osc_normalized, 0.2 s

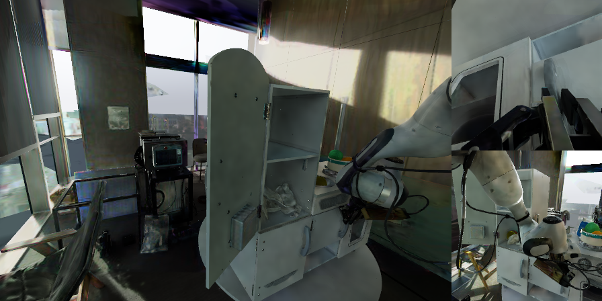R 439 -309 298, 34 -15 -93, 40 91 0, 19. Camera 47 490 759, 87 -43 -23, -44 -90 3

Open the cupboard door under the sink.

[-0.048, 0.014, 0.001, 0.021, 0.018, -0.047, 1.00]
